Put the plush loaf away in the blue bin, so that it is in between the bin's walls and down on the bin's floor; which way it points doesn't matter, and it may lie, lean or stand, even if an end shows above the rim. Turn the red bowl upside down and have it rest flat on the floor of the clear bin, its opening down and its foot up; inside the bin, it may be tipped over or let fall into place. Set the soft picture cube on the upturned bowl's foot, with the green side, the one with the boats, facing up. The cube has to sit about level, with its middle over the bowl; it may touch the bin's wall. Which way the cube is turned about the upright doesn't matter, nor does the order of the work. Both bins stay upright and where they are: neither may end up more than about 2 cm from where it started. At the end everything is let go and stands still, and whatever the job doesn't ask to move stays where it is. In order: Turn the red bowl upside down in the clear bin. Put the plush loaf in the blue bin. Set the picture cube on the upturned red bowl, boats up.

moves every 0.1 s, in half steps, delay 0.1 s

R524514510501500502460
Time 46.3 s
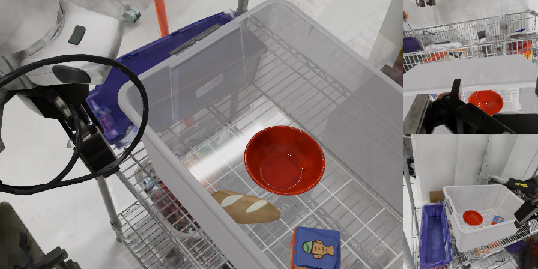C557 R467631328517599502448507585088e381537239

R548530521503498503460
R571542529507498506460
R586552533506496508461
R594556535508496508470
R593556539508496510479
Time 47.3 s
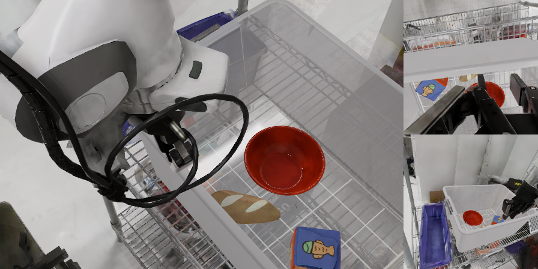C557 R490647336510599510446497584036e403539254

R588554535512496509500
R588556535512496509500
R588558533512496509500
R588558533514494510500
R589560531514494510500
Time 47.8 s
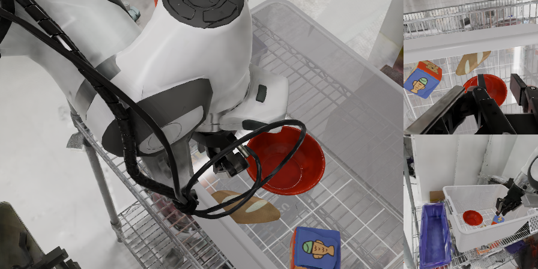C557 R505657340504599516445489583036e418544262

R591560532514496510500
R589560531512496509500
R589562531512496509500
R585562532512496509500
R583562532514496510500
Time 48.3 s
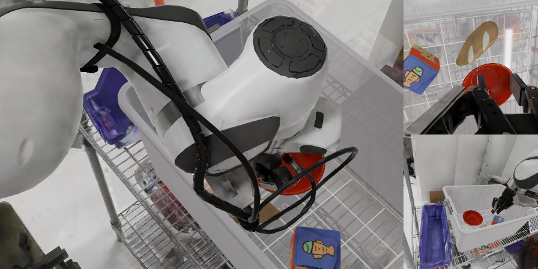C557 R520668344499598522445481581036e433554268

R581562531513494512500
R579562529513494512500
R579560529512496511500
R579560529512496511500
R577562530512496511500
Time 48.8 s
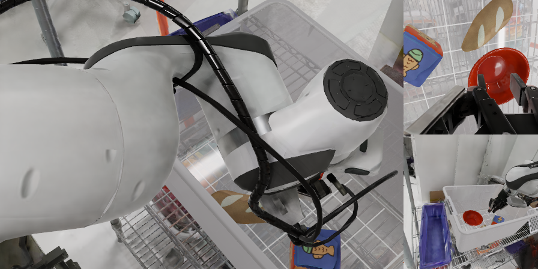C557 R534680347495596527445475580036e446567271

R573558529512496511500
R556544525510496509500
R550536523508496508500
R542528521508496508500
R538524520509496506500
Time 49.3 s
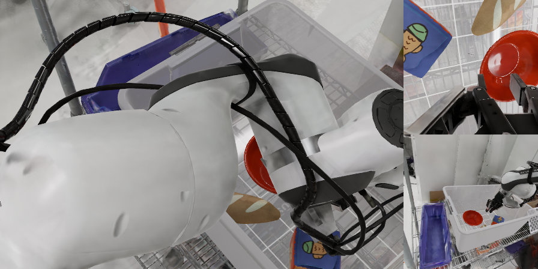C557 R545690350491595530446470579036e456583274

R533522515507496506500
R528520511507496506500
R522516510507498506500
R518512509505498505500
R514510508505496505500
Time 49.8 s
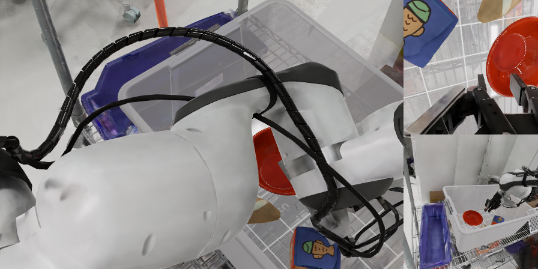C557 R551695352490594532446468578036e459592275

R513510507505496505500
R513510507505496505500
R509506504505498503500
R505504503503498503500
hold
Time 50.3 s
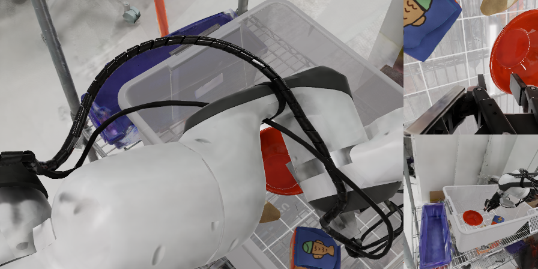C557 R554697353489594533446467578036e461597275

R498498501503496505500
R496496501503496505500
R496498499
hold
hold
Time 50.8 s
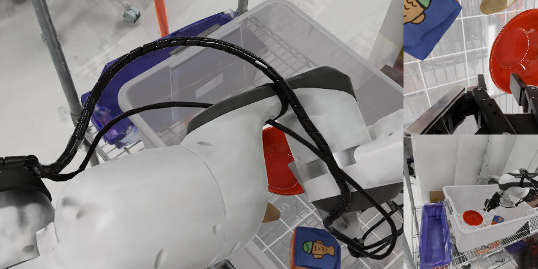C557 R554697353488594533446466577036e461599275

hold
hold
hold
hold
hold
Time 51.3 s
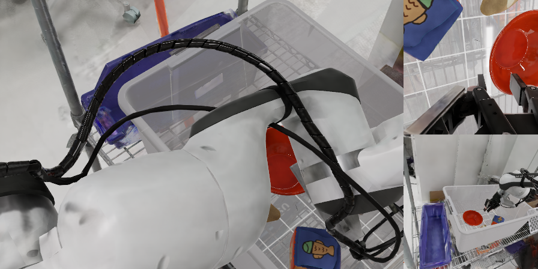C557 R554697353487593534446464576036e462600275

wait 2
R493526511
R486552521
R485562525
R490568529
R500564531500502494500
R507554529500504492500
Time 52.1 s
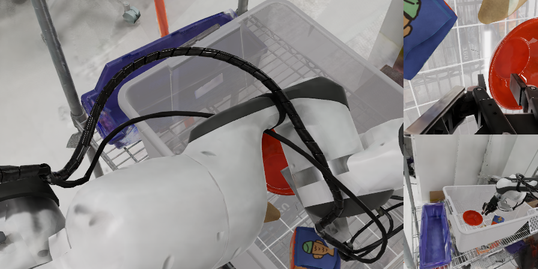C557 R550705355484593534446463576036e462604276

R510546525500504492500
R511532520500504494500
R512526518500504494500
R512522516500504494500
R511522515500504494500
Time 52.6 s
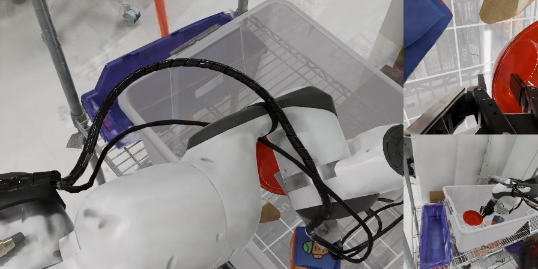C557 R549712358484593534446463575036e462610278

R511522515500504494500
R511522515500504494500
R511524515500504494500
R511518513500504494500
R511514513500504494464
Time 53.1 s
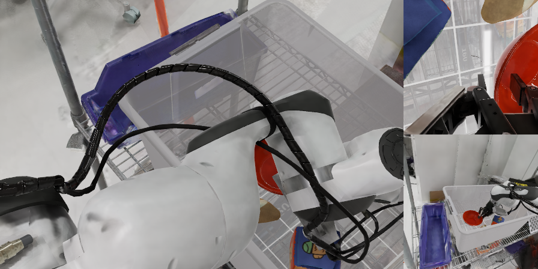C557 R549715359484593534445463575036e462613279

R512508511500504494464
R512506509500504494467
R510504509498504493476
R510504509498504493486
R507504506497504495493
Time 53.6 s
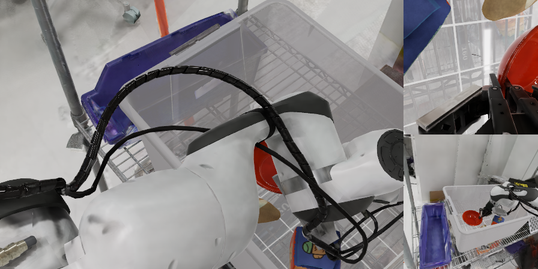C557 R549716360485593535445463575007e462614279

R505506503497504497493
R505506497497502497493
R503504495
R504504493
R504504493
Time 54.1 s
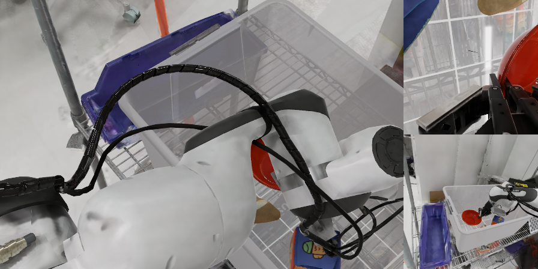C557 R550716361487593535446464576007e461615280

R502504492
R502504492
R502504492
R502504492
R502504492
R500504494
R500504494
R500504494
R500504494
R500504494
R500504494
R500504494
R500504494
R500504494
R496476493498506506493
R491448494499512512493
R481434493498522522493
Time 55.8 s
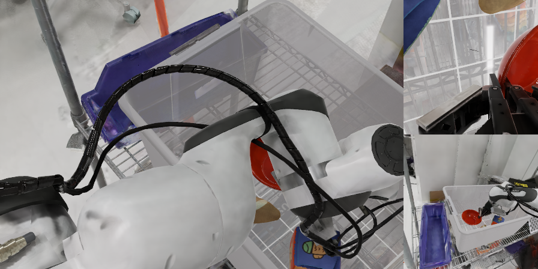C557 R551716361488593534447465577007e461614280

R465422499500530533493
R451416504501534544493
R447414507502538548493
R447416507504538549493
R448416509504540549493
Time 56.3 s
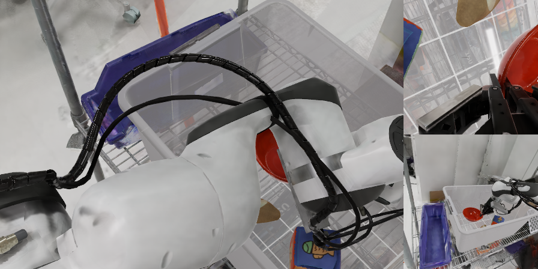C557 R548708359482592533471462588007e462611279

R449418514504540549493
R448418515504540549493
R450418518502538548493
R449416520502538548493
R451416520502538548493
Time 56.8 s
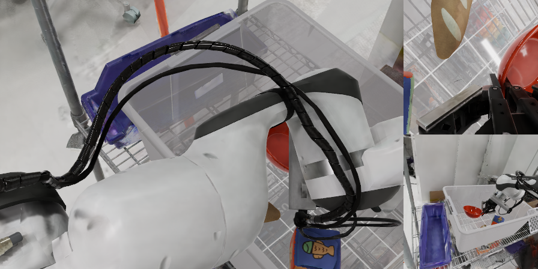C557 R543701359471588537505463593007e462609278

R451416522502538548493
R451416522501538550493
R453416523501538550493
R455416523501538550493
R454416525502536548493
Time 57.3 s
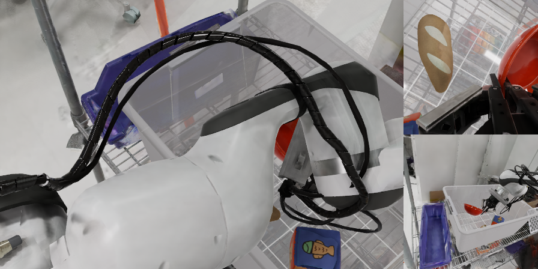C557 R538694361462582541539473588007e462608277

R454416527502536548493
R454414527501536550493
R453414529501536550493
R453414529501534550493
R455414530501534550493
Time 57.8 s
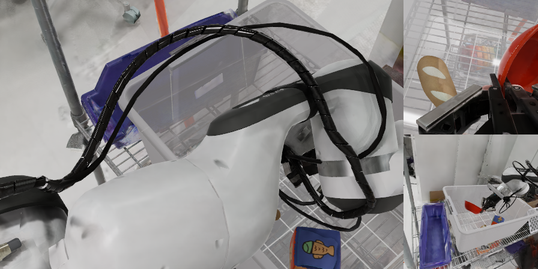C557 R535689364455576547565491575007e463607276

R455416532501534552493
R455416532501534552493
R455416532501534552493
R457418532501534552493
R455418532501532552493
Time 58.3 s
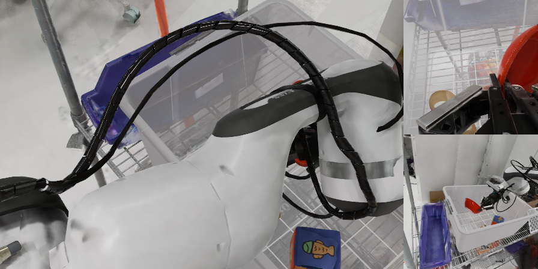C557 R532684368451568554582514555007e463607276

R457418532502532554493
R456418534502532554493
R458418534502532554493
R460420535501530552493
R466422537501530552493
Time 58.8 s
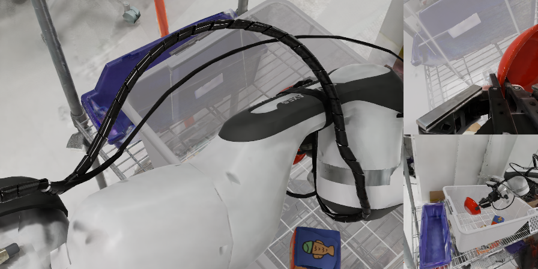C557 R529680373449560562586540532007e463606275

R469424539501532552493
R472426542503532552493
R476430543503534550493
R480432544503534550493
R482434545503534550493
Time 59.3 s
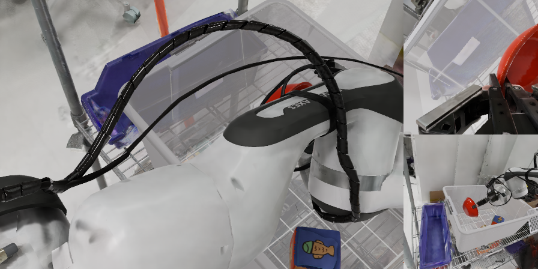C557 R527677378449550569576564510007e463606275

R484436547503534550493
R487438548505534551493
R489442549506534549493
R493444550508534550493
R495450550508534550493
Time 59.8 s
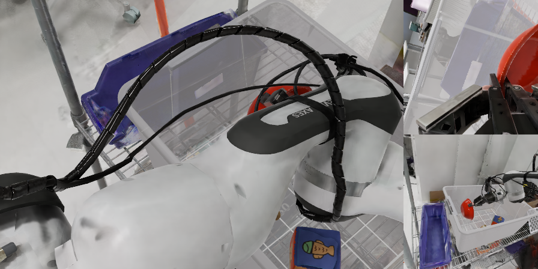C557 R528677385453541578556582489007e463606276

R499456551510534550493
R503466552512536549493
R509474554512536549493
R514488551515538547493
R516498550517540546493
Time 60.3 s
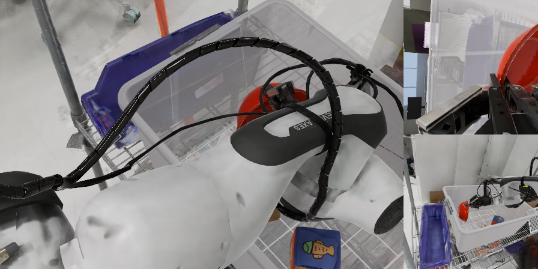C557 R529680392463533587527593477007e463607276

R513500538519528532493
R505496528517516521493
R505482522517508513493
R500500500500500500493
hold
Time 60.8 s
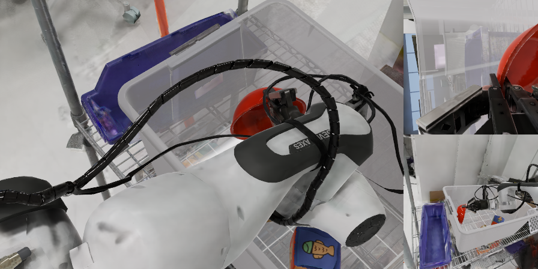C557 R531686395471528591512596475007e463610277

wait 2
R499494502
R499488502502500501493
R498486508506502502493
R499484512509502504493
R498484516513504505493
R499484520517504506493
R499488520517504506493
R499492520517504506493
R497498518515502506493
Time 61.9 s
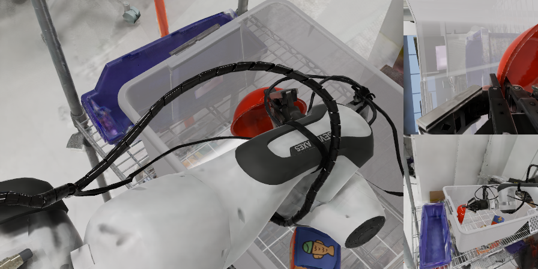C557 R531686396471527592510596475007e463611277

R497502518515502504493
R497506510514502504514
R498510501514500504505
R499512489510500503506
R504508476508500500500
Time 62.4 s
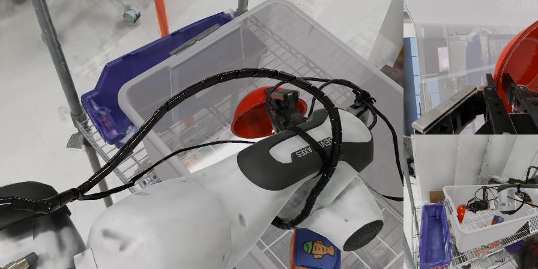C557 R532687396472525593509597476014e463612277

R504520460502500499506
R503524449499498498500
R500532438489496495511
R495534431479494493507
R492544421466494489513
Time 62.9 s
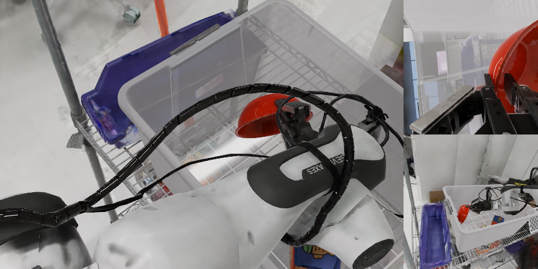C557 R537689388474528592508596474024e464612274

R491550417455494488508
R489548415451496489514
R486534428455498490507
R484502450467498493505
R484472465474498495500
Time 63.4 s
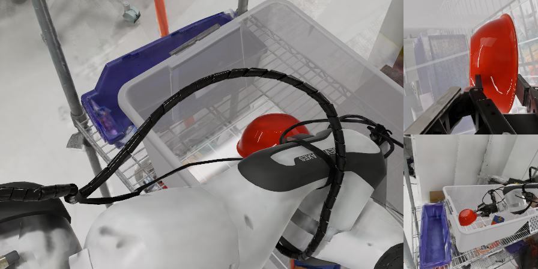C557 R540702371476555580516584448042e464605273

R485456471482498497500
R483452479488498499500
R479456484492498500500
R478460490493498502500
R477464494495498503500
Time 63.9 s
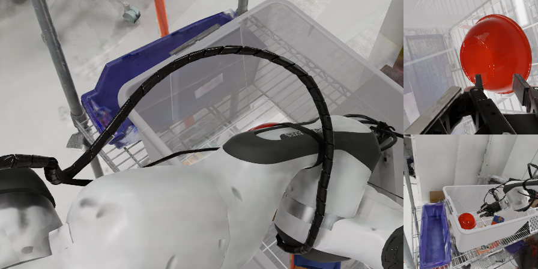C557 R542702364479567571519574436042e461598275

R476464498495496503500e480460513
R478464498496496501500e479460515
R474464506
R469460515505496505500
R468460519509498506500
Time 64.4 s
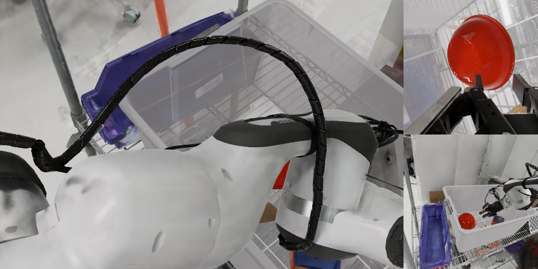C557 R543702359481574565521568430042e460595277

R468462521510498509500
R470462521510498509500
R469462523511498507500
R472464522511498507500
R477472517509498504500
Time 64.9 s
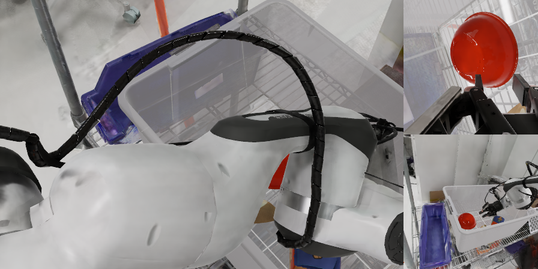C557 R542700360480573566520569430042e459594277

R485484509505496503500
R493494502
hold
R504506499
R505506497
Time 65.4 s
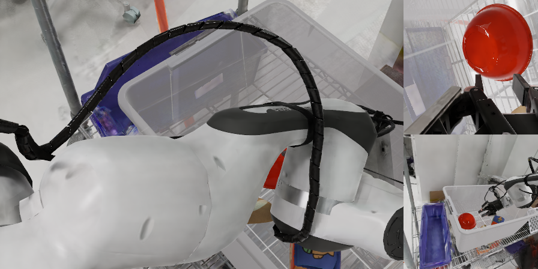C557 R539697362477571567519571432042e458591277

R506504500
R506504500
R506504502
R503504503
R503504503
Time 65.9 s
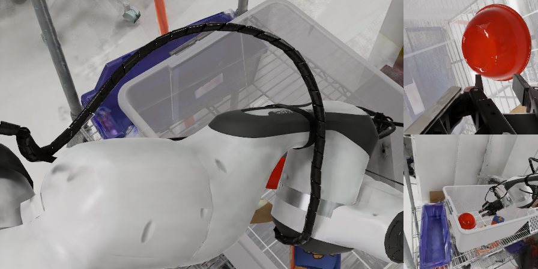C557 R539697361477570567520571432042e458591277

R503504503
R505504503
R506502502
R506500502
R506500502
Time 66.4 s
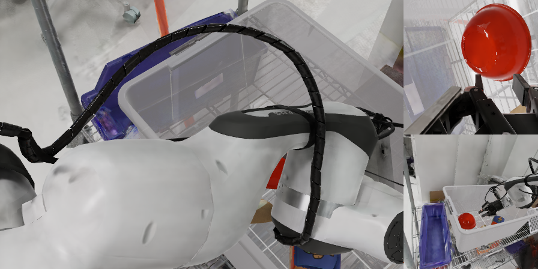C557 R539697362477570567520571433042e458592277

hold
hold
hold
hold
hold
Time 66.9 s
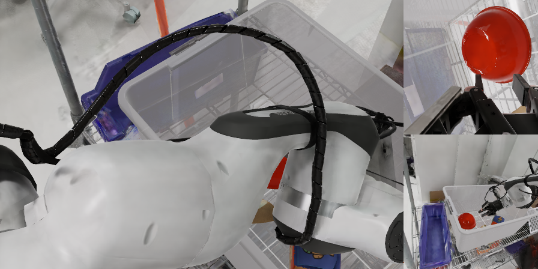C557 R540697362477570568520571433042e459592277

hold
R495498497502486492534
R493496494502472486534
R492496492503460480531
R494496490506454479522
R494498490506452477513
